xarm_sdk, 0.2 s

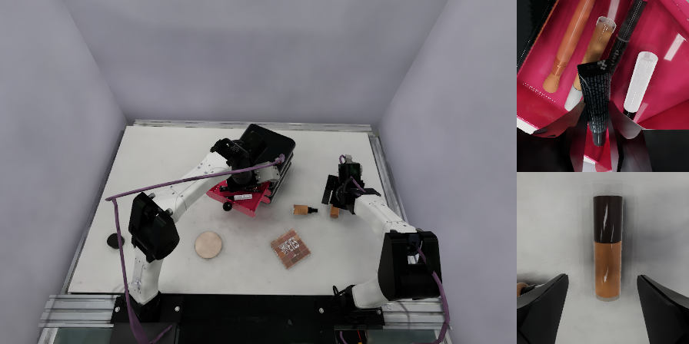R 351 -308 69, 55 -15 -82, -26 -97 0, 66. L 352 54 161, 24 -12 -96, -95 -23 -21, 21. Camera -99 0 938, 55 -2 -84, 0 -100 3
right.set_servo_cartesian([351.4, -307.5, 68.6, 179.7, -34.5, -15.0])
right.set_gripper_position(630)
left.set_servo_cartesian([351.6, 54.0, 160.8, -167.7, -9.6, -78.5])
left.set_gripper_position(198)

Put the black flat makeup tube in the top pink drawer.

right.set_servo_cartesian([351.4, -307.5, 68.6, 179.7, -34.5, -14.9])
right.set_gripper_position(635)
left.set_servo_cartesian([350.8, 48.2, 169.0, -167.0, -11.1, -78.7])
left.set_gripper_position(300)
